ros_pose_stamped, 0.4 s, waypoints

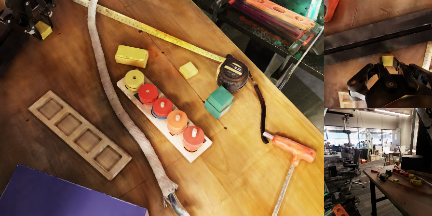R 610 -294 15, 0 0 -100, -99 -14 0, 28. Camera 780 204 537, -34 -30 -89, -67 75 1
pose: {position: {x: 0.6097, y: -0.2938, z: 0.0150}, orientation: {x: -0.756, y: 0.655, z: 0.000, w: 0.002}}
gripper: {position: 0.0279}

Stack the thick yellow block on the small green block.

pose: {position: {x: 0.6061, y: -0.2862, z: 0.0414}, orientation: {x: -0.753, y: 0.658, z: 0.000, w: 0.002}}
gripper: {position: 0.0004}
